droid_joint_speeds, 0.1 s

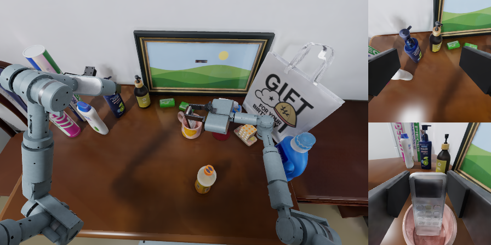R joints 153 -99 -72 -48 59 76 -97, 722 -26 166, 32 91 -26, 94 -33 1, 50. L joints -141 -97 121 -123 13 108 -20, 695 275 336, 66 -5 -75, -8 -100 0, 88. Base. Head 0 57. Camera 262 0 785, 54 0 -84, 1 -100 1

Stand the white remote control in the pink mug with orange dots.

[0.00, 0.02, 0.02, 0.19, 0.04, -0.06, -0.17, 0.50, 0.00, 0.00, 0.00, 0.00, 0.00, 0.00, 0.00, 0.00, 0.000, 0.000, 0.00, 0.00, 0.00]
